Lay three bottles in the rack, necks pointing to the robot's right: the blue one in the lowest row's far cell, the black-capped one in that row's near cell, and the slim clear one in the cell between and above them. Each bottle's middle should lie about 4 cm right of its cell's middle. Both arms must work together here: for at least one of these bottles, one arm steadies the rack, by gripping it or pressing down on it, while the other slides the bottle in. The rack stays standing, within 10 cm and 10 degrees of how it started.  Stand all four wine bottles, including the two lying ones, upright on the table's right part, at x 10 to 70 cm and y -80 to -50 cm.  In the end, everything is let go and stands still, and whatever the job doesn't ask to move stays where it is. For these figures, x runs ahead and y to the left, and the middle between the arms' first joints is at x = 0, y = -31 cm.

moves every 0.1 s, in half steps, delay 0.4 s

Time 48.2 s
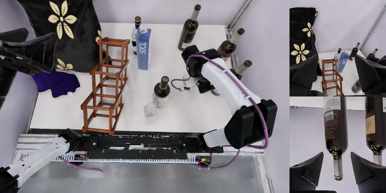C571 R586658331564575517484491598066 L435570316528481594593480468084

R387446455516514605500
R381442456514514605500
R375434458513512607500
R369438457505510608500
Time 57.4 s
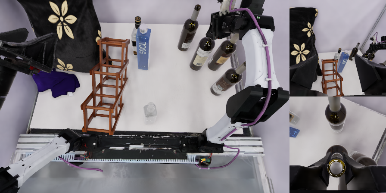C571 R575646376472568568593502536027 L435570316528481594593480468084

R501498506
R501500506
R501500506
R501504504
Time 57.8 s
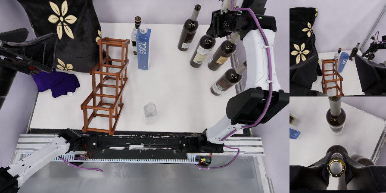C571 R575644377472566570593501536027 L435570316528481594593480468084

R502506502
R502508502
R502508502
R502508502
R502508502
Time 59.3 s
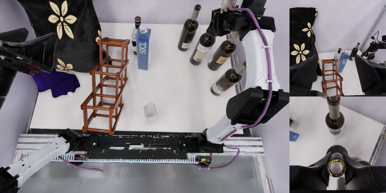C571 R575644379472564572593499537027 L435570316528481594593480468084

R498518486500500502529
R498514482496500501529
R499514480496500501527
R498524472490500501500
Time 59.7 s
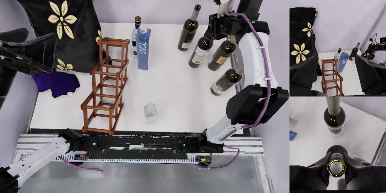C571 R575650379472564571593500537027 L435570316528481594593480468084

R498534468484502502500
R497542466482502502500
R500542468482502502500
R507520445478498503500
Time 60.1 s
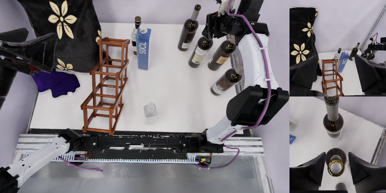C571 R575647382472560575593497537055 L435570316528481594593480468084

R515492421478496503500
R523460400482494502500
R527434389488492502500
R496418385492474501500
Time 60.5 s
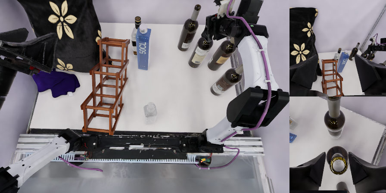C571 R574650379472562573593499537055 L435570316528481594593480468084

R460416384492458503500
R405428410495432507529
R367444431497416510529
R343470473502406514522
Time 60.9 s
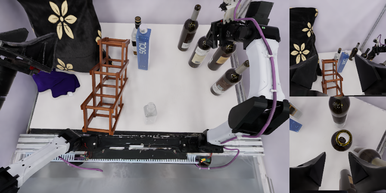C571 R577645366469567567592503539055 L435570316528481594593480468084

R334500509504404516500
R337538544504408516500
R337554563508414515500
R338560569512426516500
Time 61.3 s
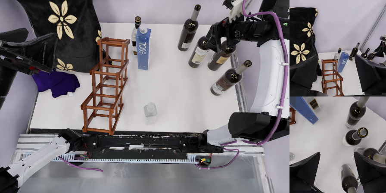C571 R566629355452564560578501562083 L435570316528481594593480468084

R340558568516436516500
R362564555510454515500
R382568550504470512500
R422558535499482506500
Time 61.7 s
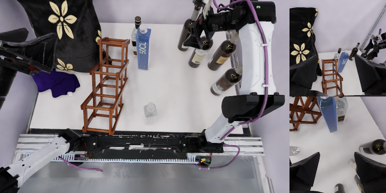C571 R541632362426558535544501590084 L435570316528481594593480468084

R451546523497490505500
R474536516494496503500
R488528514494498503500
R491528509492498503500
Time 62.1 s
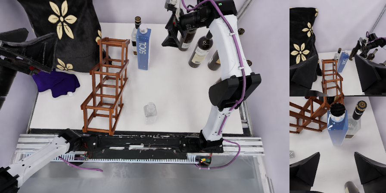C571 R520641369417553519521499598084 L435570316528481594593480468084

R491528507490498501500
R491528505490498501500
R493528505490498501500
R493526505490498501500
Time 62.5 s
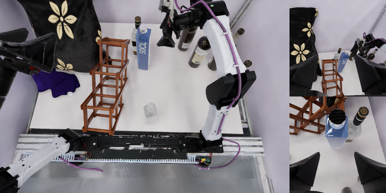C571 R516642371417552518519496598084 L435570316528481594593480468084

R492518503492498501500
R494506501
R497494496
R499486494
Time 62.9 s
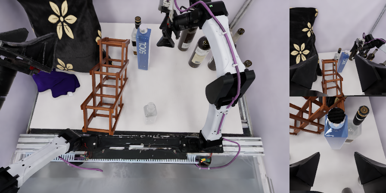C571 R516644371417552517519498598084 L435570316528481594593480468084

R501488494
R503490495
R503492495
R502492498
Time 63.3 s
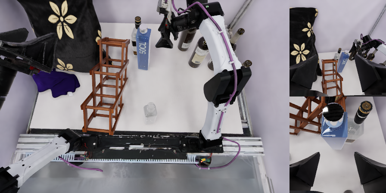C571 R515647372416553515518501598084 L435570316528481594593480468084

R502494498
R502494498
R502494500
R502494500
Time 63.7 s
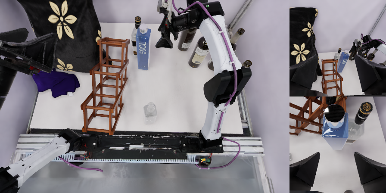C571 R515647372416553514518502598084 L435570316528481594593480468084

R502494500
R502494500
R502494500
R502494500
R502494500
R502494500
R475498509506506501500
R448502519510510503500
R424526520506508503500
R412550524502506500500
R425560526500506498500
R444568530497508496500
R462568529495508495500
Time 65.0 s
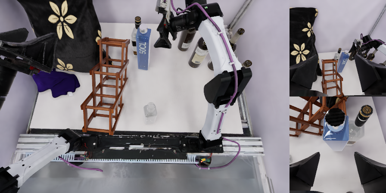C571 R511646371416551515519501598084 L435570316528481594593480468084

R473564526495506495500
R483560525495504495500
R489562524493504495500
R493564523493504493500
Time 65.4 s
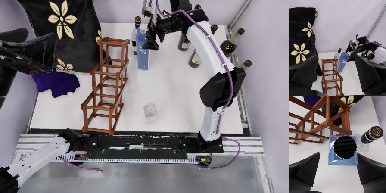C571 R499648371415550515517499599084 L435570316528481594593480468084

R495564523491504493500
R495562521493504493500
R495560521493504493500
R496552517493504495500
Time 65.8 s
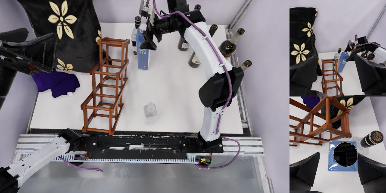C571 R497648371414549516517498598084 L435570316528481594593480468084

R497536510495504497500
R499518504498502498460
R498498502502500500460
R498492500502500502460
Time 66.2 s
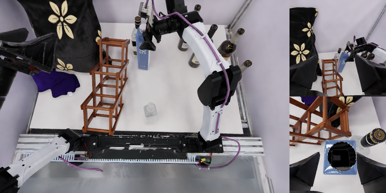C571 R497652373415550516518500598084 L435570316528481594593480468084

R500492498502500502460
R500494498502500500460
R500494498502498500460
R502466484498500500490
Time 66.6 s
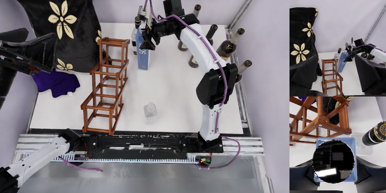C571 R497657374416552516520501598060 L435570316528481594593480468084

R504438469496502499490
R514424468492510497490
R524414468490516499490
R540394484499530504490
R552374499507542509490
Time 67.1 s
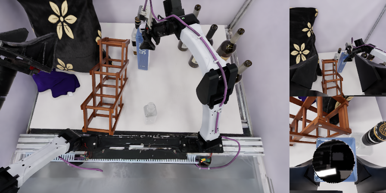C571 R497657373417553516520502598060 L435570316528481594593480468084

R575358502518558512490
R591344500528566514490
R599346503539568517490
R598352509547568518490
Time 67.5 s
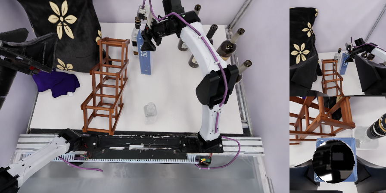C571 R499656370421560517528510595060 L435570316528481594593480468084

R576382512547554518490
R558412510545540518490
R528440514539522517490
R508458515536508515490
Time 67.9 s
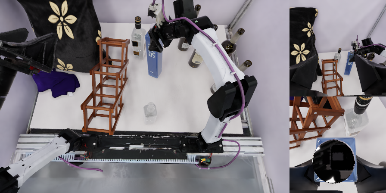C571 R512650366431563537554510584060 L435570316528481594593480468084

R500462516530502512490
R498460514528500510490
R500440516530500510490
R502438514526500511490
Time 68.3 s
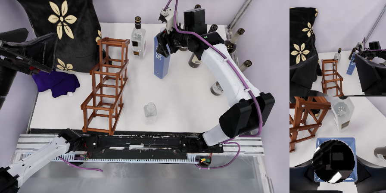C571 R520652362439561551568506573060 L435570316528481594593480468084

R504438514523500509490
R504438512521500509490
R501438510521500507490
R501438510521500507490
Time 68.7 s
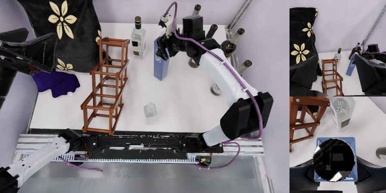C571 R520656363439559553568505573060 L435570316528481594593480468084

R501440510521500507490
R501442510521500507490
R502446512519500507490
R499460510515500506490
R497482508506498503490
R495498505
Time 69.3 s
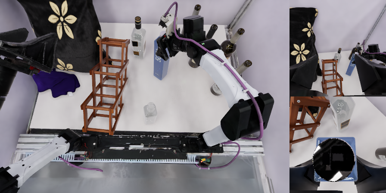C571 R520655363438557554568504573060 L435570316528481594593480468084

R496506501
R496506501
R498506502
R498506502
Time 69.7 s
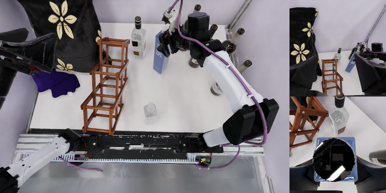C571 R520648364437551559568500573060 L435570316528481594593480468084

R498506502
R499514504500500502490
R497524506503500504490
R497540506
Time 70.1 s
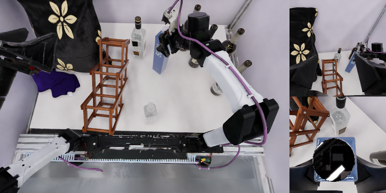C571 R520648364436550559568500574060 L435570316528481594593480468084

R499558504
R502564500496500501490
R504560497494502499490
R504538499496502501525
R503528504500502500525
R503524504500502500525
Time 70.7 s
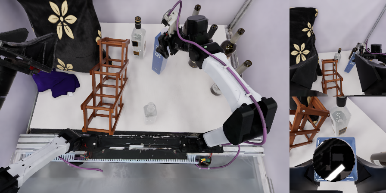C571 R520652364436549559567500574060 L435570316528481594593480468084

R507542493490502497500
R512554484483504494500
R513562480479504493500
R513562480479504493500
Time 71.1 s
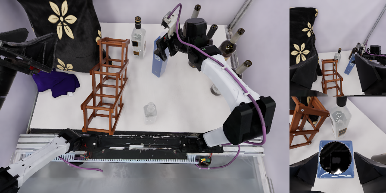C571 R519652366434545560567498575082 L435570316528481594593480468084

R538558456470506484500 L506522503497504523462
R562546435463506477500 L511544505492508545462
R585518412462506471500 L513568508487514566472
R595486396467506468500 L515584510483518579500
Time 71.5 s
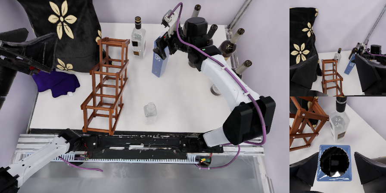C571 R518652366433543561566497575084 L435570316528481594593480468084

R587442401476502471500 L517592510481524583500
R577420411480500472500 L521598507479530584500
R537418448487496478500 L519596505479534582500
R503432477492494483500 L516592502480538577500
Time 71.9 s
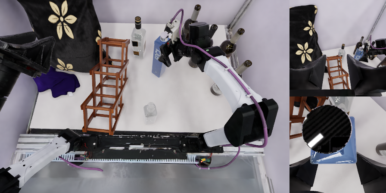C571 R527659358440559553569505572084 L436574317532489594594495467046

R480464503495494491500 L516590502480544573500
R469494522495494495500 L514592500479548569500
R476520519491496495500 L516592498477552566500
R485520512491498495500 L518592496476556562500
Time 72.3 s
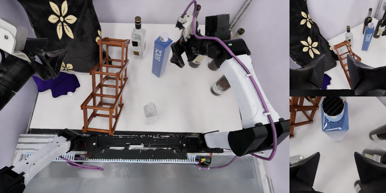C571 R537644349446566552570501571084 L439585321542512590586526456046

R493508505495498497500 L518594496475562556500
R492500503 L514594496473564550500
R492498503 L514598496471568542500
R492500503 L520600495469570537500
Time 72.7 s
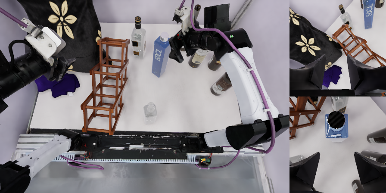C571 R534640351446567551569501573084 L442598324549538578564545438046

R494502503 L528608496468572529500
R496506501 L532610496467574523500
R500508500 L538608501472566514500
L544610508473558510500
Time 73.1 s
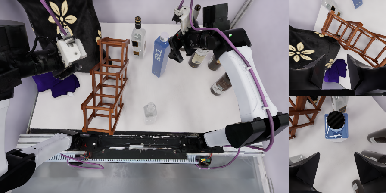C571 R534640352446567550568501573084 L445614329555562557533546418046

L534594499475538505500
L523570491476524503500
L516538484484514498500
L512516482491508495500
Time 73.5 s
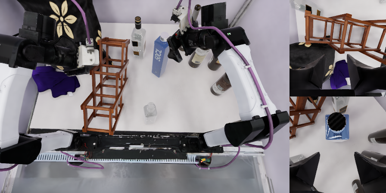C571 R533641352446569549568501573084 L451631333558576529501535406046

L511510478491506495500
L511508478491506495500
L511504480493506495500
L511504480493506495500
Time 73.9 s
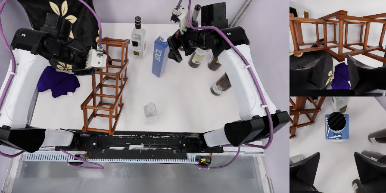C571 R533641352446569549568501573084 L453642335557581517490527404046

L511504480493504495500
L508502483494504497500
L504500487
L499498490
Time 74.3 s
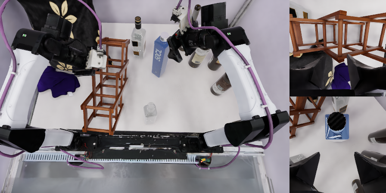C571 R533641352446569549568501573084 L453642335557581516489526404046

L499498494
L497498496
hold
hold
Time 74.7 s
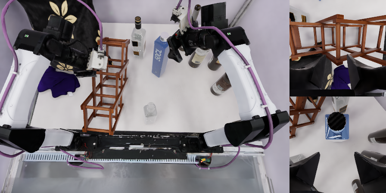C571 R533641352446569549568501573084 L455643334559580513488525404046

hold
L498496502
L498496502
L498496502
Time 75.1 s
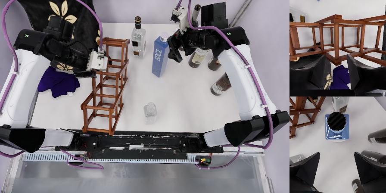C571 R533641352446569549568501573084 L455643333559580512488523404046

L498496502
L498496502
L498496502
L498496502
L500496502
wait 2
R479514523504502501500 L516510514506496497500
R460528546506502501500 L534524524510494497500
R445548558506502501500 L545544522506494497500
R442574560 L549562522502494500500
R452580551494506501500 L537564517498494500500
R463574541494506499500 L526562511494496503500
R474554528494506501500 L513544508496496503500
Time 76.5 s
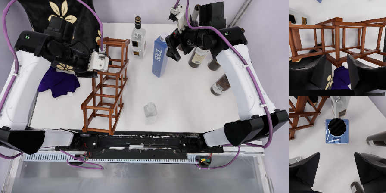C571 R530641355445567551567498574084 L457643333560579513487526404046

R482544519494504499500 L507532509
R489534508494502501500 L503526510
R495530505494502499500 L501524508499496504500
R498526500494504499500 L501524506497496505500
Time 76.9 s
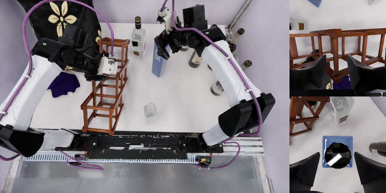C571 R522650362445567550566498575084 L463650333561578512487525404046

R498524498494504499500 L499526506497496505500
R498524498494504499500 L499522506497496505500
R498524498494504499500 L499516506
R500524498492502499500 L501510506
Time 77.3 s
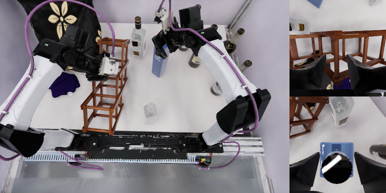C571 R521652363445567550566498575084 L464651333561578512487525404046

R500520498494502499500 L501508504
R502512500 L500506500
R502504498 L500504498
hold
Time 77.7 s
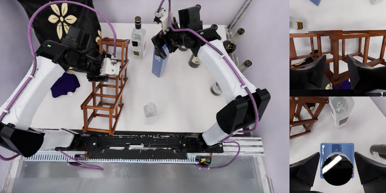C571 R520653363446567550567498574084 L463653334560579513488525404046

hold
hold
hold
R502498500500500500460 L500500498500500498460
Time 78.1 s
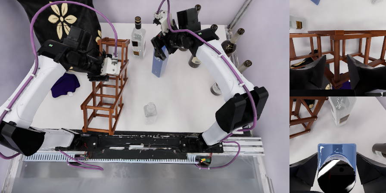C571 R520655363446569549567500574084 L464654334559580512488524404046

R502498500500500500460 L500500498500500498460
R500498500500500502460 L500500498500500498465
R500498498500500500460 L500496500500500498488
R500498498500500500460 L500496500500500498488
R500498498500500500460 L502496500500502498488
R503476492494500503490
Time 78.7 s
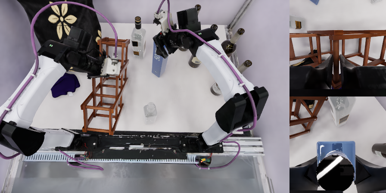C571 R520655363447569549568500574060 L463654334559580512488523403012

R506454485490502503490 L502496500
R506426485491508511490 L502500500
R505398491496512519490 L502502498
R508390501501524534490 L504502497
R512386513503534548490 L504502497
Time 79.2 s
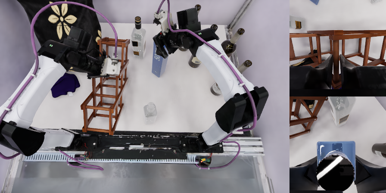C571 R521655363447570548568501574060 L463654334559580512488523403012

R522392513500542559490 L504502497
R527388506500546563490 L504502497
R528392496501546566490 L504504497
R523394493503544568490 L502502498
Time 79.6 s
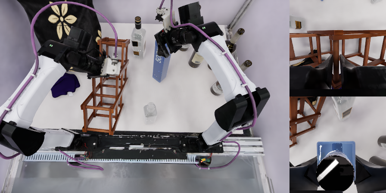C571 R522652359448574544573511567060 L463654334559580512488523403012

R521406491504540570490 L502502498
R519418491501540568490
R519432491501538568490
R519440489499536569490
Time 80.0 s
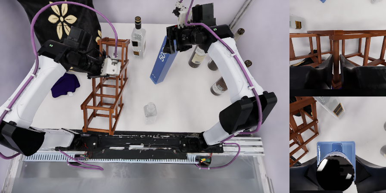C571 R530651358449571549585532542060 L464654334559580512488523404012

R516444488499534567490
R515446490501532566490
R509448493503530564490
R505450491503526564490
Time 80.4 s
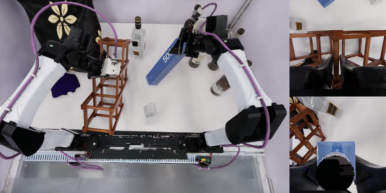C571 R536655354448566554583554513060 L464654334560579512487524404012

R503454494503526564490
R501458494501524564490
R501470494497526565490
R499482494493524566490
